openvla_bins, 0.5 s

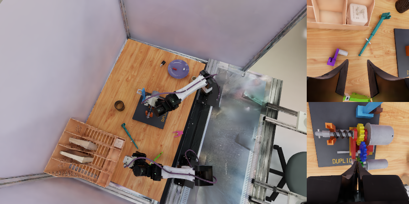R 42 27 1246, -46 -4 89, 26 -96 8, 0. L -117 347 1174, -65 -30 70, 37 -93 -5, 37. Camera 1349, 0 -30 -95

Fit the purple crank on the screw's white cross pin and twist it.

128 128 128 128 128 128 0 122 159 141 101 117 160 109
